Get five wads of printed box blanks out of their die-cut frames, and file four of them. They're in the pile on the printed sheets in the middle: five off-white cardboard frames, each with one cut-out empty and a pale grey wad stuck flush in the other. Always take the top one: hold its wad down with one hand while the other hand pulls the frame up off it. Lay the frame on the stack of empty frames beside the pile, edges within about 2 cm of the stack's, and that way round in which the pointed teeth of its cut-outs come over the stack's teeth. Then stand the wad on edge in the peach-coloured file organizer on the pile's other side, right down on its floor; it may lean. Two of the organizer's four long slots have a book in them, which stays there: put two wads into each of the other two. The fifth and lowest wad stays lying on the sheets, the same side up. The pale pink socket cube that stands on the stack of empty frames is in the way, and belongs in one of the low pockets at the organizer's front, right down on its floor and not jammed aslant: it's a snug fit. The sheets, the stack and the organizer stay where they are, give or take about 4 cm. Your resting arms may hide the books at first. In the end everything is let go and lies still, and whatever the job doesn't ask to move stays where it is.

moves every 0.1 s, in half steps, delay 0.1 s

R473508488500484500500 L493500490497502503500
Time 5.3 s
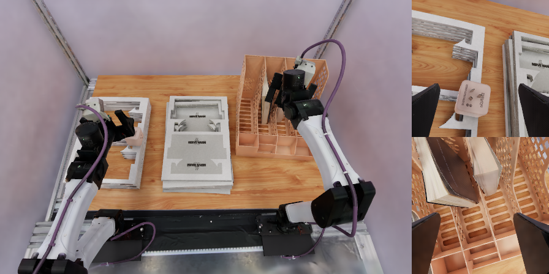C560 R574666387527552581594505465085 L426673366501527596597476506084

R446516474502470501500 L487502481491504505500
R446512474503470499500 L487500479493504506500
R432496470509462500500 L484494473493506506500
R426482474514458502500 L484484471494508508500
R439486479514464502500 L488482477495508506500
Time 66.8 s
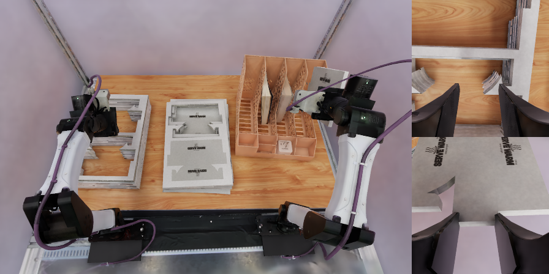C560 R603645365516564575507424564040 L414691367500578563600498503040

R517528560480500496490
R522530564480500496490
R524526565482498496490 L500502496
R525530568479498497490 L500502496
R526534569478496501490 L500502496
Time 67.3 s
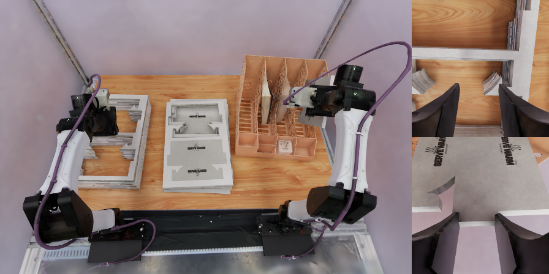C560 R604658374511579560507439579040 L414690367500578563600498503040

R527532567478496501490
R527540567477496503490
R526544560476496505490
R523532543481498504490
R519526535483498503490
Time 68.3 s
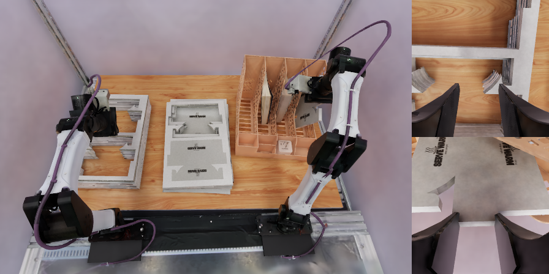C560 R610673392504592538507462592040 L414691367500578562600498503040

R510510507490498502490
R511510509492500503490
R511514509490500502490
R511514509490500502490
R510514507490500502490
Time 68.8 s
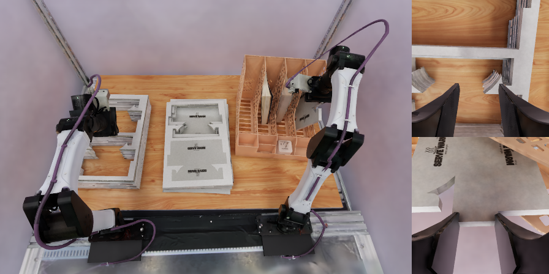C560 R611676394502594533506467594040 L414691367500578562600498503040

R510512502492500503490
R507512499493500501490
R507510499495500502490
R505510498
R505510498
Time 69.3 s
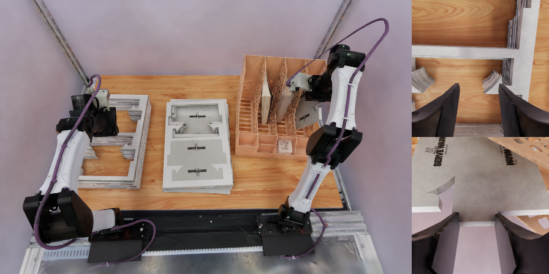C560 R611676396501595531506469595040 L414691367500578562600498503040

R505510498
R505510498
R503508497
R503508497
R502508496
R502508496
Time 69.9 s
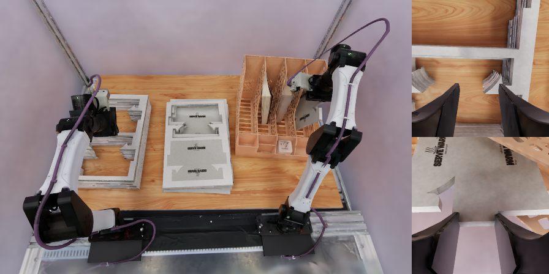C560 R612676396501595531507469595040 L414691367500578562600498503040

R502506496
R502506496
R502506496
R500506496
R500506496
R500506496
R500506496
R500506496496500498528
R500506496496500498528
R500506496496500498524
R497504497
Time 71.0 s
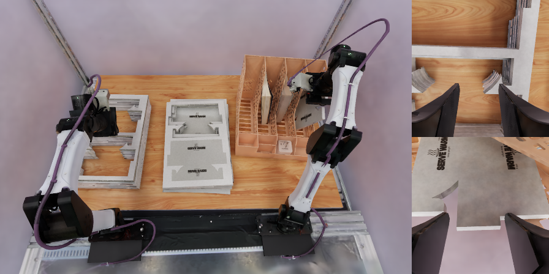C560 R613677396501595530506470595066 L414691367500578562600498503040

R497502497
R496500498
hold
R496472485515500500500
R495446472529500500500
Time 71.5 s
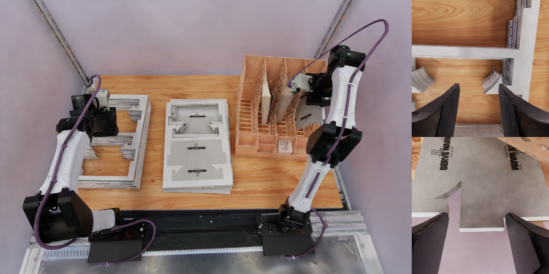C560 R613678395501596529506471596067 L414691367500578562600498503040

R496432470534500498500
R485408460542502499500 L522502501502512501505
R478400462547506499500 L541504501502522501505
R475422473541504501500 L542506499502524501500
R451436487533508504500 L550508500500530500505
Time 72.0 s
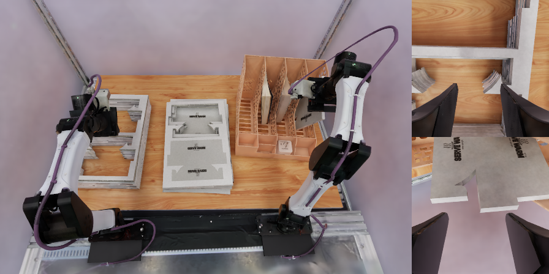C560 R611671385503592539506461592067 L415690367501578563600499501044

R432454500525512507500 L554514498499532497500
R413474503517516510500 L558518497499534497500
R405478497513520510500 L563518497497538497505
R411472489513526510500 L563520497497538497505
R414466486516528509500 L564518498499538497500
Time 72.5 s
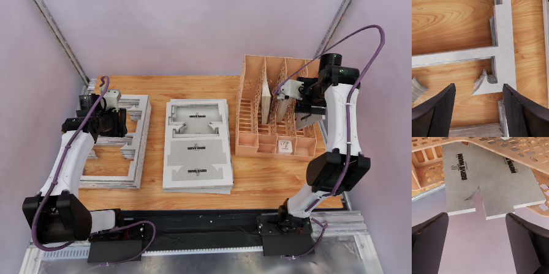C560 R596668383502590544511456589067 L422690367510577563599499486051

R416468482513530510500 L564520498497538497505
R415472480512530512500 L567520497496538498505
R418474479510532511500 L565522496496538498500
R417476476509532510500 L564524498496540498505
R417474476509532510500 L564526498495540498505
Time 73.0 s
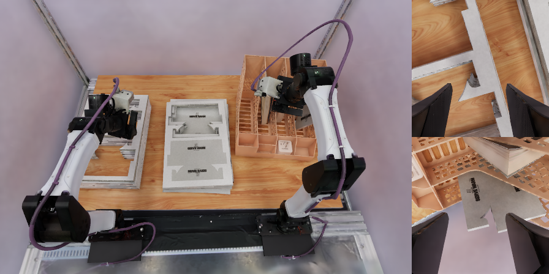C560 R578668381503590544522456587067 L431690367520577561595500468057

R416472478510532513500 L563528497495538498500
R415472484510534513500 L564524498495538496505
R415476489510534513500 L566520499497540497505
R416484491508534512500 L566518499497540497500
R416496491504536515500 L570516500497542497505
